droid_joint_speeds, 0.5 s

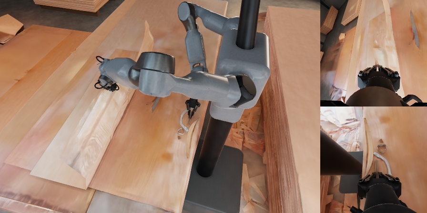R joints 29 58 -123 129 71 -21 23, 172 -61 21, 0 33 -94, 100 -1 -1, 11. L joints 113 57 -64 -93 -62 10 20, 621 123 318, 47 -40 -79, -87 -4 -50, 9. Camera 93 829 1106, 20 -63 -75, -95 -30 0

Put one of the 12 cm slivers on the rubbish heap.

[-0.04, 0.02, 0.00, -0.05, -0.01, 0.01, 0.00, 0.72, 0.00, 0.00, 0.00, 0.00, 0.00, 0.00, 0.00, 1.00]
